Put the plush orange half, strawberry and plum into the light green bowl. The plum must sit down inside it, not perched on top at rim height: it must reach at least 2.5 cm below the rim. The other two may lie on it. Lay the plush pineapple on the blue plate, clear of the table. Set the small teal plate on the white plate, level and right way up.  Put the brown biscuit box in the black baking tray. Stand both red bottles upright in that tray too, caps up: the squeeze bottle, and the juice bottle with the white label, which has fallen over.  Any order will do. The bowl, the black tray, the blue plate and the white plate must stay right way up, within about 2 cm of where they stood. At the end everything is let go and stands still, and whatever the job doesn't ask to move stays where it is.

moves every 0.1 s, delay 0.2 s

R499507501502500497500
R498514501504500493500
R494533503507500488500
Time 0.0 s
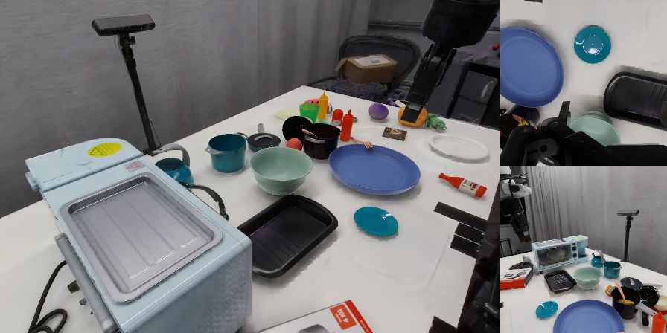C533 R565549364499598521442516421088e666462288

R491551505510500484500
R489569507512500482500
R487580509513500481500
R487585509514500482470
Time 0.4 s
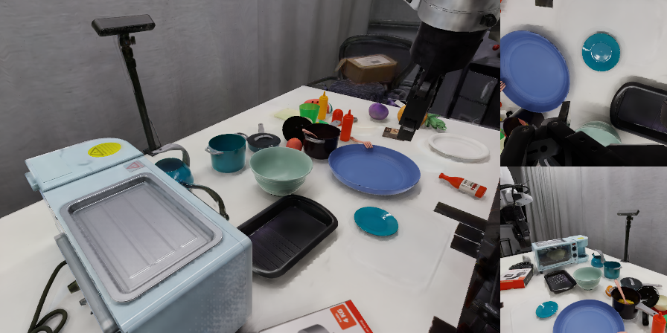C533 R565558363510595528445529422088e660461291

R487586507515499484470
R487585505515499487460
R486583504515499489460
R487579503514500491464
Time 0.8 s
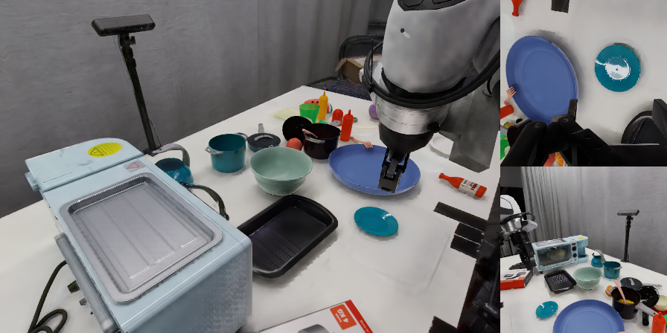C533 R565582364528585544455552428070e642461303

R489576503514501491473
R491566506513502493482
R493557509513501494492
R495541514510501496500
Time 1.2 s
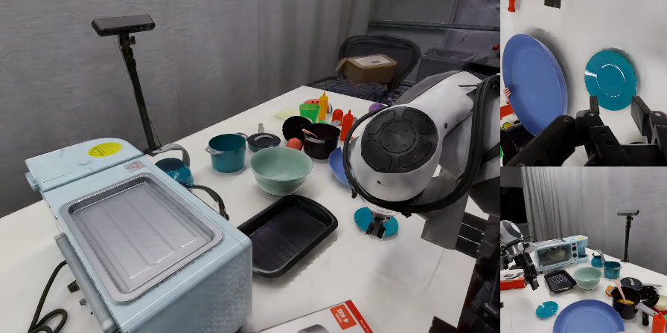C533 R565607364536574557463568436029e621468320

R497528517507501498500
R496514515505502499500
R495504512504501500500
R494498508503501500500
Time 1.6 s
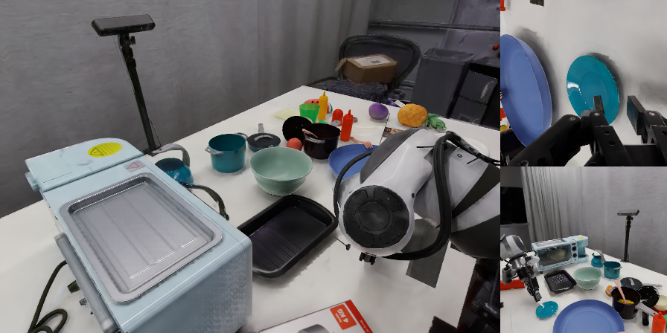C533 R566618366539569561465573441030e611475328

R494497506503500500500
R495497505
R496497505
R496498504
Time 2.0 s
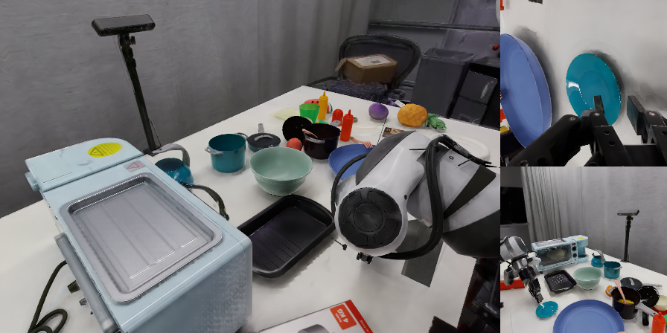C533 R566619367539568562465573441030e610476329

R497500503
R499501502
R500502501
hold
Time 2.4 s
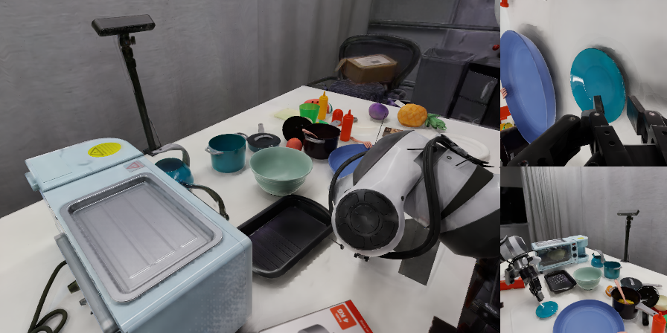C533 R565618368539567563465574443030e609476329

hold
hold
hold
hold
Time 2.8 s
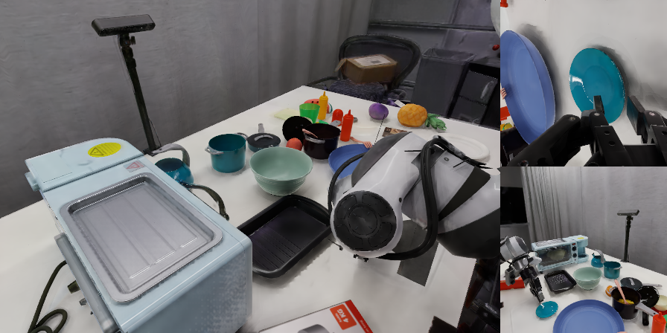C533 R565619368539567563465574443030e609477330

R500502499
R500505499
R500507500
R500509500
R499510500
R499510500
R499510499
R499511499
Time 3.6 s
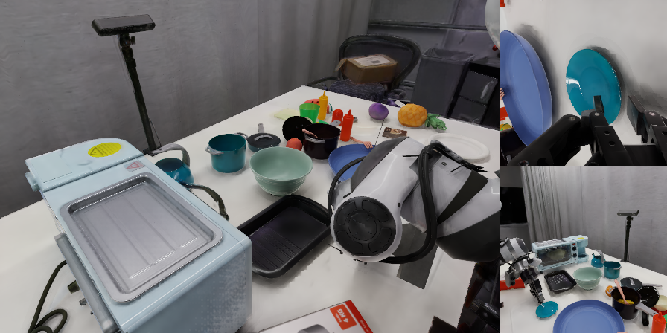C533 R565621368539566564465575443030e608478330

R499511499
R500500500500500500500
hold
hold
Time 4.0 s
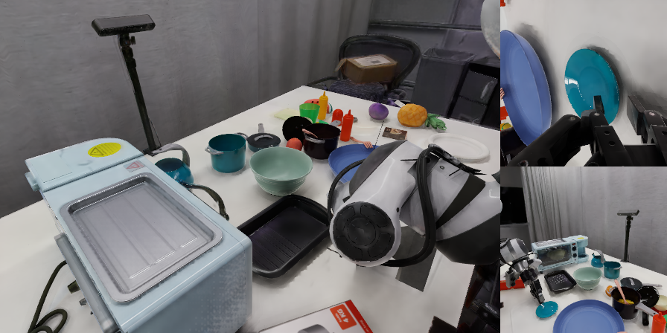C533 R565621368539566564466575444030e607479331

hold
R502501503
R504502506
R503502505
R504502506
R504502505
R505502506
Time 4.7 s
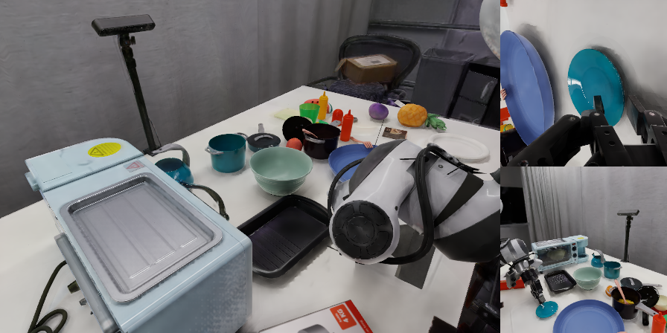C533 R565621370540565565466576445030e607479331

R506502506
R506502507
R506502504
R505503502
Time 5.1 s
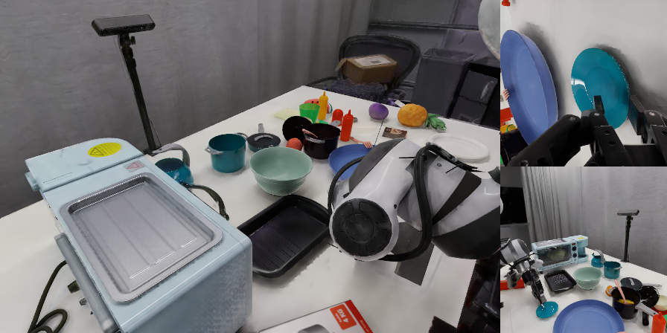C533 R566621372540564565466577446030e607479331

R504503500
R504503499
R504503499
R504503499
R504502499
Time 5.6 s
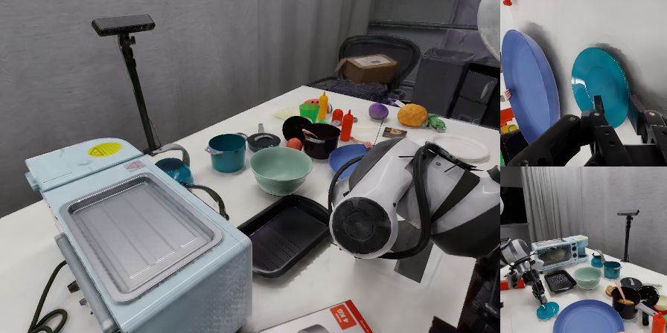C533 R567621373540564565466577446030e607479331

R504502499
R504502499
R504502499
R504500498498499500470
R504499498498499500470
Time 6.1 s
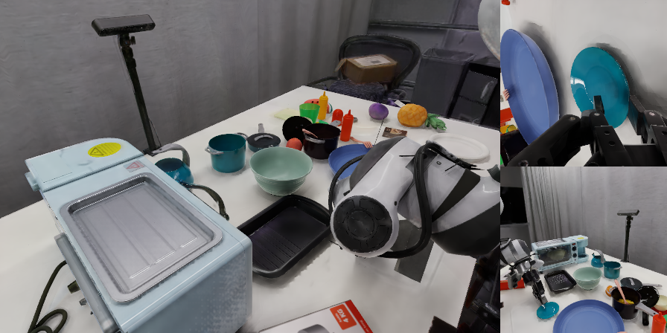C533 R567621373540565565465576446030e607479331

R504498499499499500473
R502496500499499500483
R500495499500499500492
R500495499500499500495
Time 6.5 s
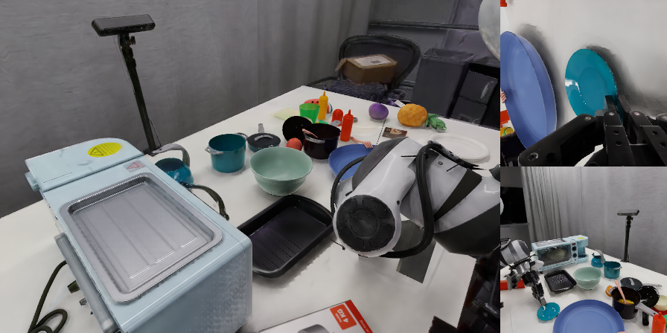C533 R568622373540565564465576444006e608479332

R500495499500499500495
R500495499500499500495
R500495499
R500496500
R500497500
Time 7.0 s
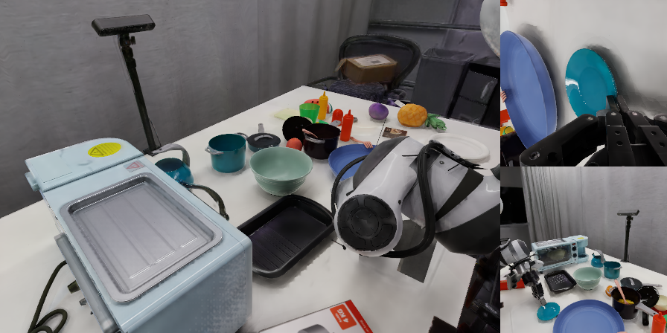C533 R568622373539566564466576444004e608478332

hold
hold
hold
hold
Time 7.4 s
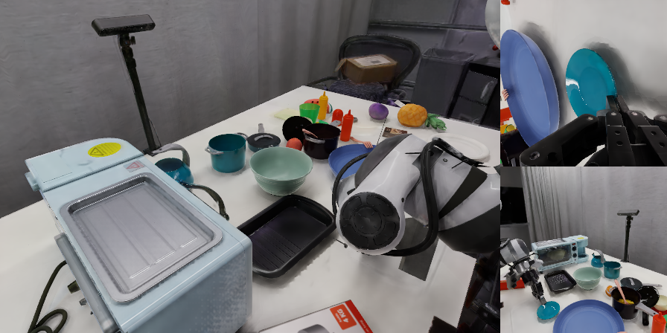C533 R568620373539565565466576444004e609477331

R500490498
R499479496500502500496
R510467499503505499496
R521457503506509498496
R542456517509512497496
R558460527509513497496
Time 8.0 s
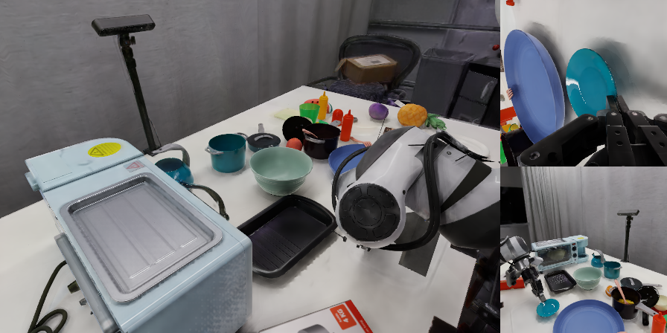C533 R568616373540565565465576445004e611475329

R569469540508513497496
R573475548506512498496
R570482555504510498496
R564487559501508500496
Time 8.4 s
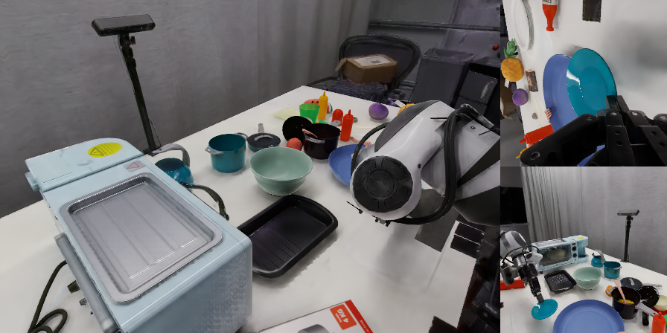C533 R583605382549559564461581456004e619470326

R559492562499506500496
R556495563497505501496
R554497564496504501496
R552500565496503501496
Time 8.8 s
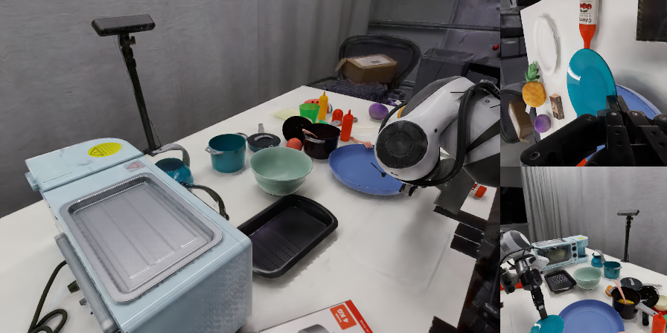C533 R603602400556557560459582461004e628467327

R551501565496503501496
R550503567496503501496
R549505569496503502496
R550509571497503502496
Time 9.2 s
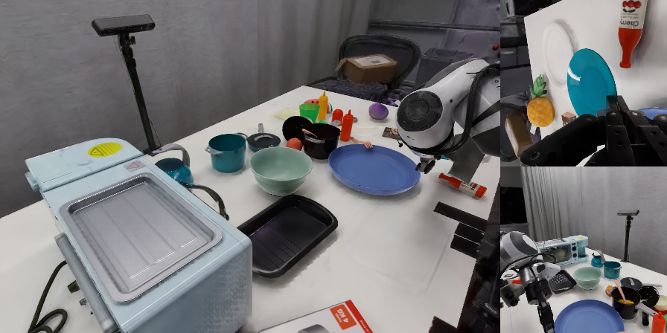C533 R622601418558560555456580459004e634466332

R552515571497503501496
R554519571497503501496
R552523568498502501496
R551525566499502501496
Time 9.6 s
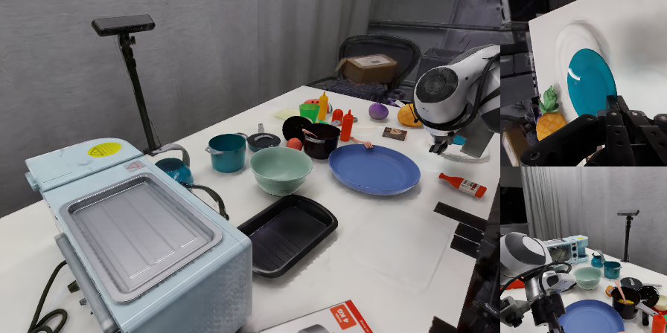C533 R639601435558563551453577458004e639468338

R545529559499502501496
R540531554
R527536543500501500496
R517539535500501500496
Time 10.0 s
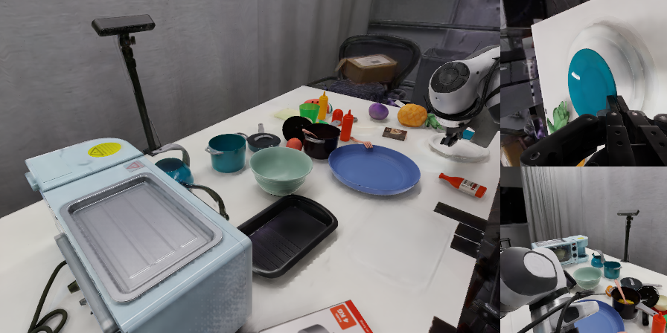C533 R656605450558566548449575458004e642473348

R507537526
R501532520
R499523517
R499514515503501500496
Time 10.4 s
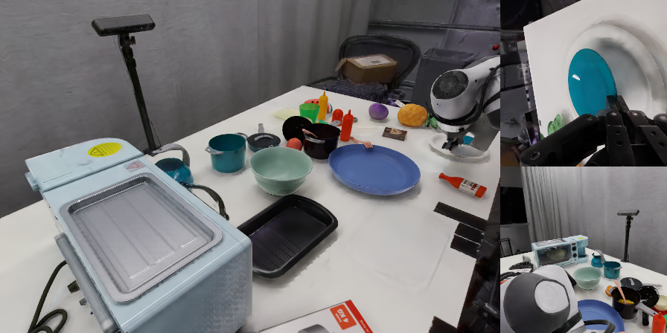C533 R663614456558567546449574456004e642479357

R499508514503501500496
R499505514503500500496
R499505513503500500496
R499506512503500500496
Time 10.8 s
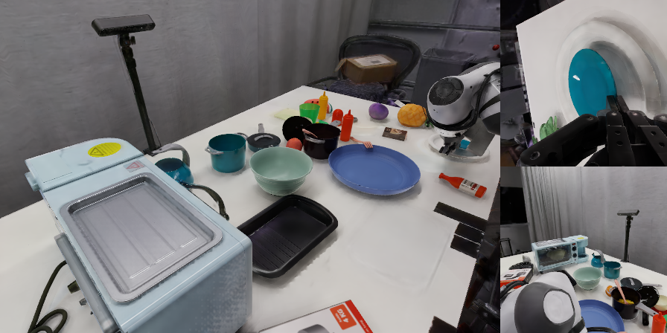C533 R663617457558567545449574456004e641481360

R500506510
R499506507
R499503504
R498501502
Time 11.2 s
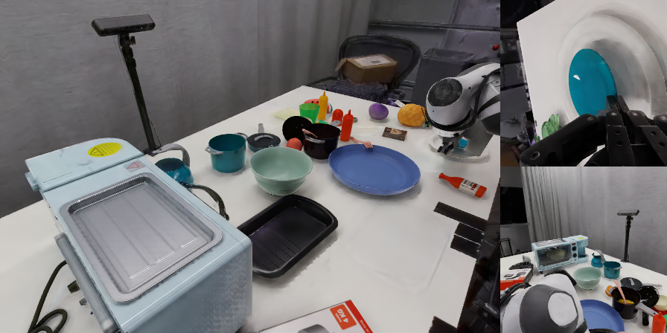C533 R663618460558567547448575458004e641483361

R498498500
R499497499
R501497498
R501498498
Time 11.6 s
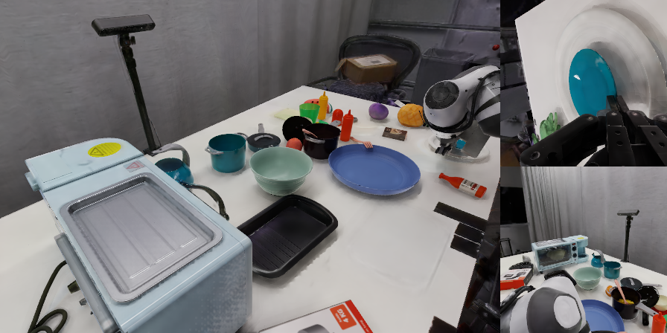C533 R662619461558566547449575458004e640484362

R501498498
R501498498
R500498498
R500498498
R500498498
R500498498
R500498498
R500498498
R500498498
R501499497
R501500497
R501500498
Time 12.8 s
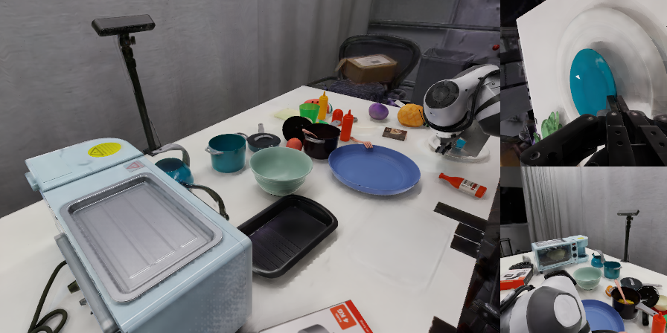C533 R662619461558566547449575459004e640484362

hold
hold
hold
R500500500500500500515
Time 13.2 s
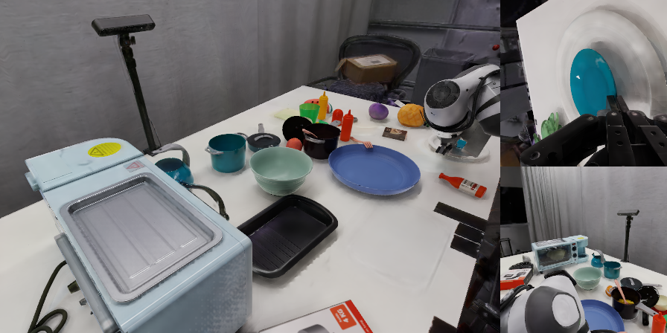C533 R662618460558566547449575458004e640483361

R500500500500500500515
R500500500500500500514
R500500500500500500505
hold
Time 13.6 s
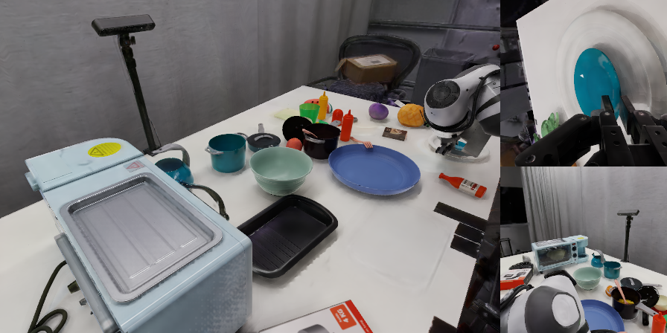C533 R662618460558566547449575458016e640483361

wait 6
R496492499499500500500
R492484497
R489477510495499500500
R487474522491498501500
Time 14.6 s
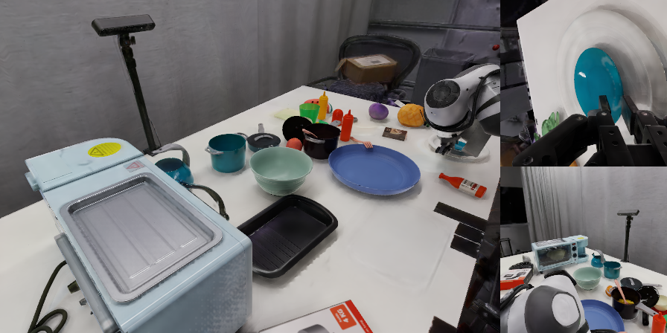C533 R662618461558566548449575458019e640483361

R486474544488497501500
R486477563486496502500
R483482575484494503536
R481490581483493504536
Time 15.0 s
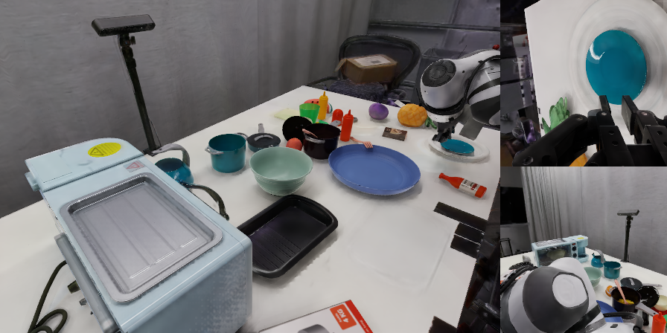C533 R658609466557570544449571452019e642481359

R478496582482492505540
R475499581482491506540
R476499576483489507540
R477498572484488508539
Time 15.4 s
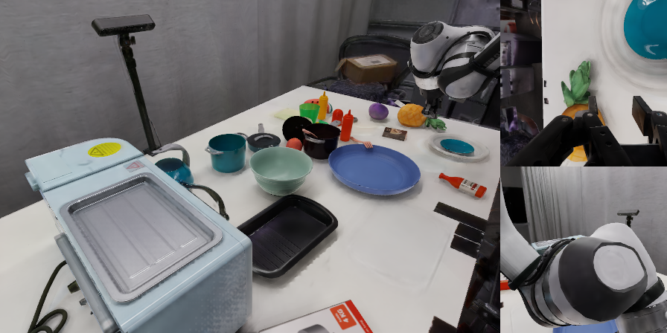C533 R654599486551578536451561438044e645486365

R483504561487489508530
R487511552489490508522
R493522538491493506513
R496529528493495505500
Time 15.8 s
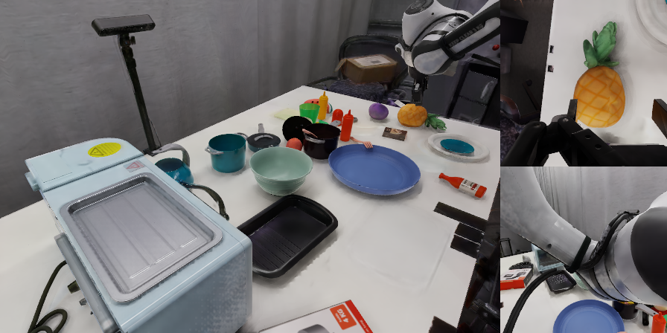C533 R649593503542585530456549425079e647497374

R495528519495497504500
R493523512497499504500
R491517508497500503500
R491512506498500503500
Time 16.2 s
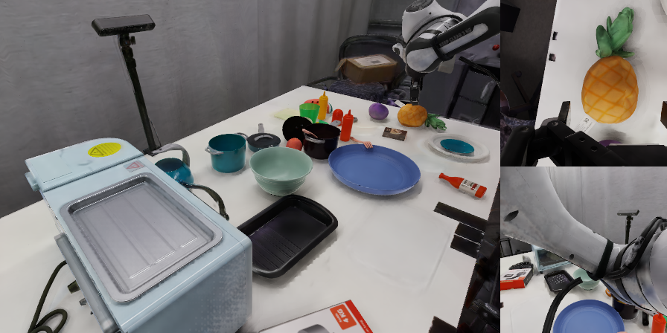C533 R651597510538588528459544420088e649506379

R491510505498500503500
R491511504498500503500
R493509504
R496505505
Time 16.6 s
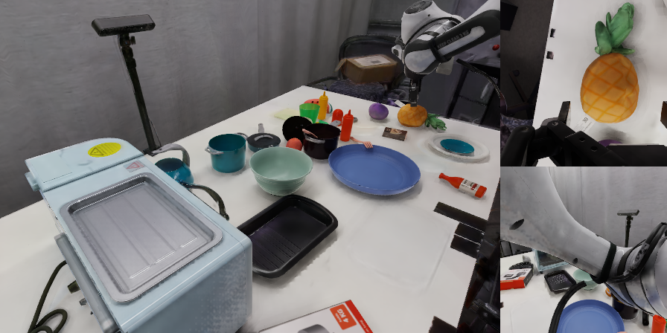C533 R650599511537589528458543420088e649509380

R498500505
R499497504
R499496502
R499497500
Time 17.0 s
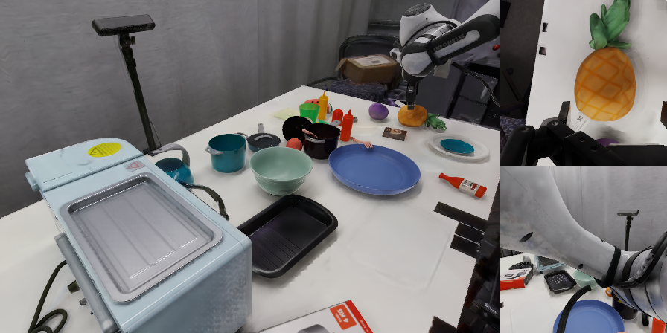C533 R649601512536590527458541419088e649511381

R500498499
R500499498
R501500498
R502500498
